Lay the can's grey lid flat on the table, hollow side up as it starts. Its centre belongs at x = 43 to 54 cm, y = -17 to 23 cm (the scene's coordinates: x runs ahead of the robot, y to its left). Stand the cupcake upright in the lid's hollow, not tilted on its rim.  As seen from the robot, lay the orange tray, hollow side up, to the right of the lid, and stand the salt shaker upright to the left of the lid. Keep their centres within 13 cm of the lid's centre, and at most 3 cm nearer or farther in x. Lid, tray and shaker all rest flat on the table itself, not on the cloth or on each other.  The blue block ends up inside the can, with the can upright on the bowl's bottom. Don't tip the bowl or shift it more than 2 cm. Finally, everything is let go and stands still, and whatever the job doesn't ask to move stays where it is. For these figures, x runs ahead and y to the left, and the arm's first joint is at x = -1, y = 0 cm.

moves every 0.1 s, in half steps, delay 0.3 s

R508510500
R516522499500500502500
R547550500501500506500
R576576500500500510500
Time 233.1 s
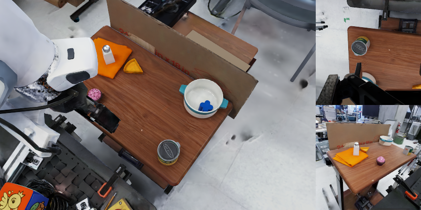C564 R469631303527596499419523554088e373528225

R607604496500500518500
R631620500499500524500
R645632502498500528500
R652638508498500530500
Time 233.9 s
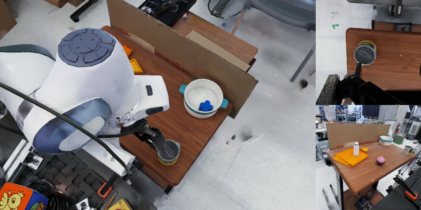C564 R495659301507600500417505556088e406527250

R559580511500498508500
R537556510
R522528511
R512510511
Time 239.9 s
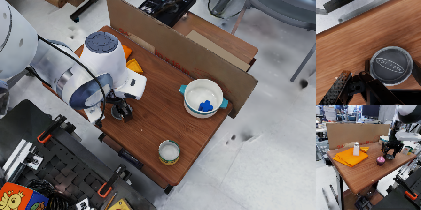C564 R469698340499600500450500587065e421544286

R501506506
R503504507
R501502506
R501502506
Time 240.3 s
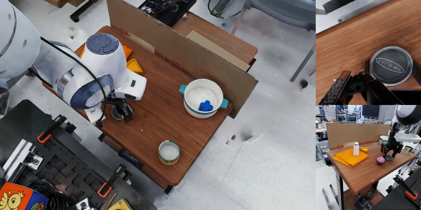C564 R469699340499600500451500587065e421545287

R501502506
R501502506
R499502504
hold
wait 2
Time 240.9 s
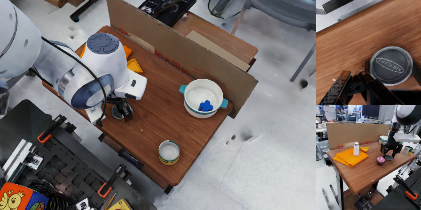C564 R470699341499600500452500588065e421545287

hold
hold
hold
hold
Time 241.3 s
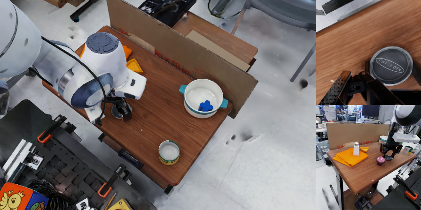C564 R469699341499600500452500588065e421545288

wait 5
R500500500500500500515
R500500500500500500515
R500500498500500500515
R500500500500500500508
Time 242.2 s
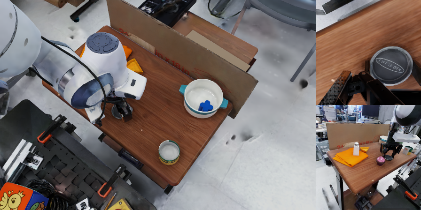C564 R469699341499600500452500588065e421545288

hold
hold
hold
hold
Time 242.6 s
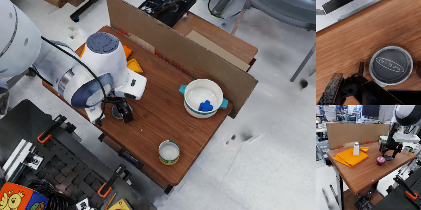C564 R470699341499600500452500588080e421545287

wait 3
R500488500
R500476500
R491442502
R483408504
R451378518500500500495
R423360526500500500495
R395382533500500500495
R381410532
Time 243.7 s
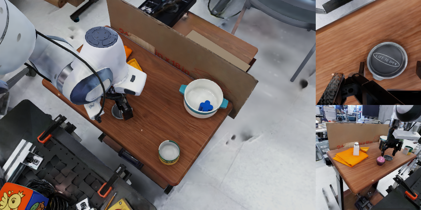C564 R469692344500600500452500588078e417541284

R393458520
R412494512
R445516498
R473524492
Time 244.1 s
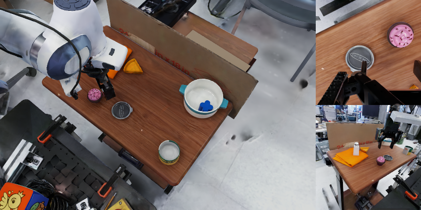C564 R452677353500600500452499588074e409535278

R492518490
R499514494
R501510496
R500506498
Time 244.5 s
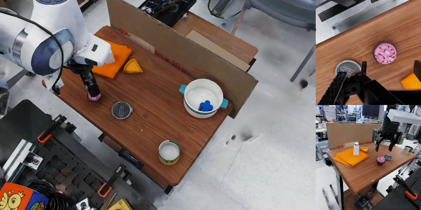C564 R447679353499600499452500588074e407534278

R500504498
R500504498
R500504498
hold
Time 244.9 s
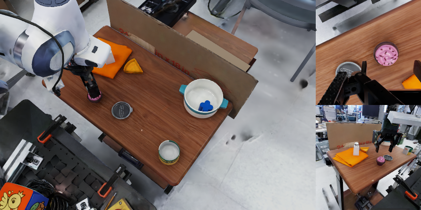C564 R447680352499600499452500588074e407534278

hold
hold
hold
hold
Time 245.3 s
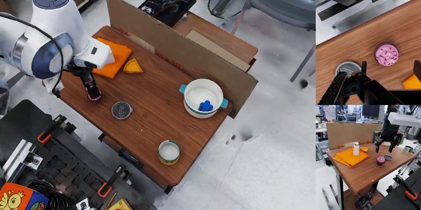C564 R447680352500600500452500588074e407534278

hold
hold
R500510500
R500522502
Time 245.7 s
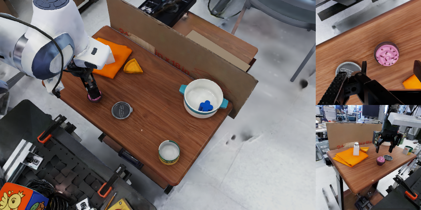C564 R447680352500600500452500588074e407535279

R500548502
R500572502
R502576502
R501570504
R503552507
R504536511
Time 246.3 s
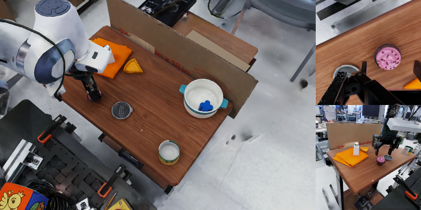C564 R447687352500600500452500588074e409537282

R505520513
R505514513
R505508513
R503506513
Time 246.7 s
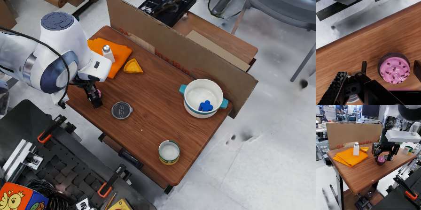C564 R447694351501600499452501588074e411540286

R504504511
R504504511
R504504511
R502504511
R501504506500500502460
R500504502500498502460
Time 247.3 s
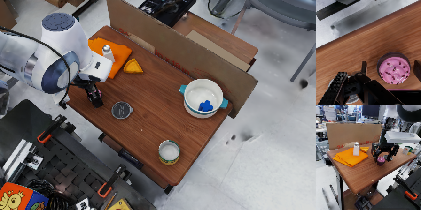C564 R447694352501600500452501588074e411541287

R500502500500498502460
R498500498500498502460
R498498498500498502460
R498498498498498500460
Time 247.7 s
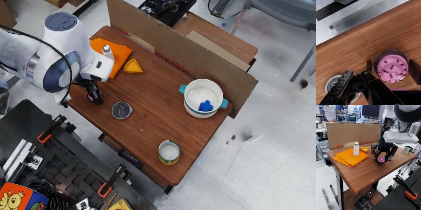C564 R447695353500600500453500588051e411542288

R498498498498500500460
hold
hold
hold
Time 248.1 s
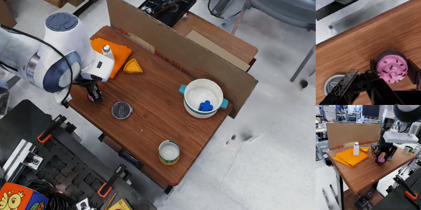C564 R447695353500600500452500588051e412542288

hold
R498484498
R500470498
R521444486
R544420475
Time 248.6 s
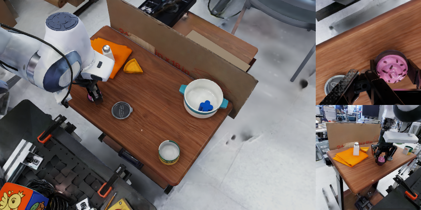C564 R447695353499600499452500588051e411541287

R581414454
R610414436
R613440430
R604466434
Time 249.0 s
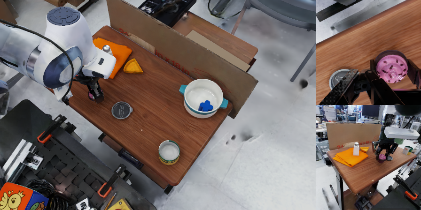C564 R451688351499600499453500588051e412539284

R565494455
R534512475
R510514490
R504512499
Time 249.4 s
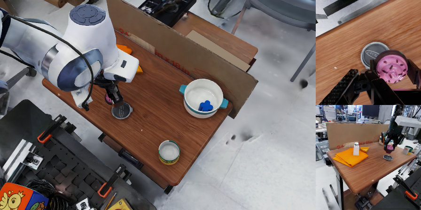C564 R468682342499600500454500589051e414536278

R504508501
R505504503
R505502503
R505502503
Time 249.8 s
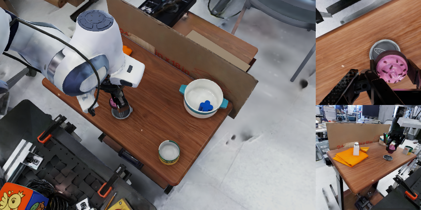C564 R468683340499600499453500588051e415536278

R505502503
R505502503
R505502503
R504502501
hold
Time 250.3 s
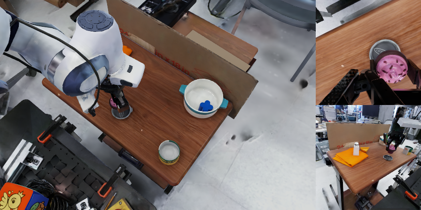C564 R469683341499600499452500588051e415537278

hold
hold
hold
R500512498
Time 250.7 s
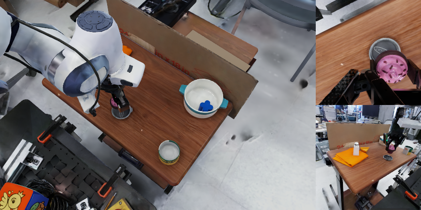C564 R469684341500600499452500588051e415537278

R500526498
R500540498
R500550498
R500546500
R502540502
R501528504
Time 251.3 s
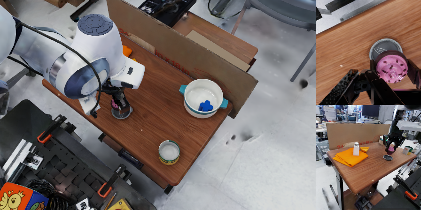C564 R469689341500600499452501588051e417539281

R503520505
R501514504
R501510504
R501506504
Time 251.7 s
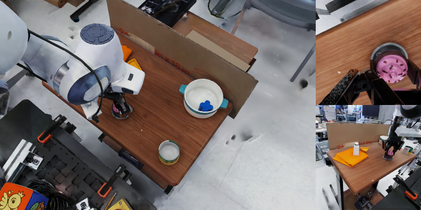C564 R469693340501600499452501587051e419541283

R501502504
hold
hold
hold
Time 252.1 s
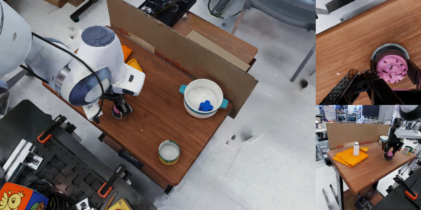C564 R469694340501600499452502587051e419542284

hold
hold
hold
hold
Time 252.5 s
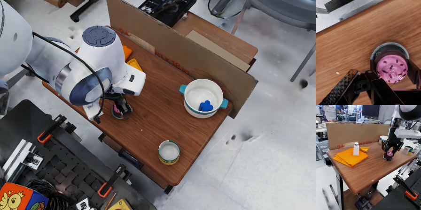C564 R470694341500600499452501588051e419542284

hold
hold
R498500500500500500517
R498500500500500500517
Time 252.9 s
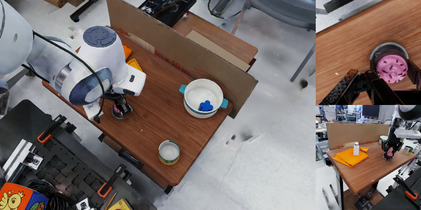C564 R470694341500600500452500588051e420542284

R498500500500500500517
R498500500500500500511
R500500498
hold
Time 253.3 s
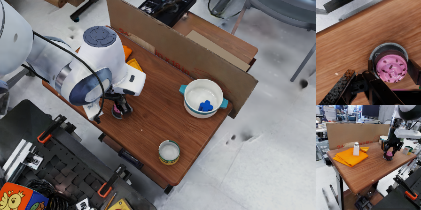C564 R469694341500600500452500588066e420542284

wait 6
R498486500
R498472500
R496430507
R495390513
R484358546500504502495
R474342574498506500495
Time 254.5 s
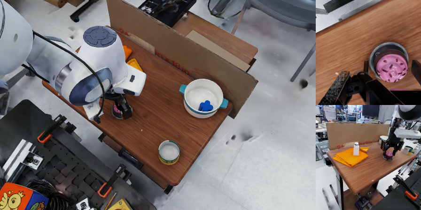C564 R470692342500600500452500588068e418540282

R462360609496508499490
R458388630495510497495
R458428647495512497493
R462458656493512496500
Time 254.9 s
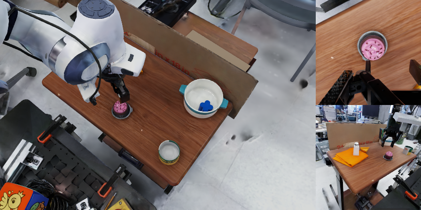C564 R467674352498600502453497588063e414536279

R471492655493512496500
R479516655491510496500
R489542629491510496500
R496556605491508494500
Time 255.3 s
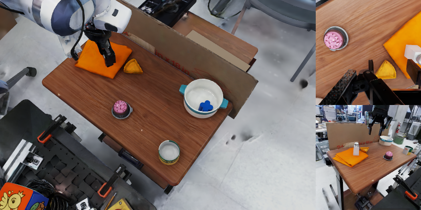C564 R458662378497600504457495590055e411539284

R505556564491506494500
R511548535491506494500
R513526515493504494500
R511510506493504494500
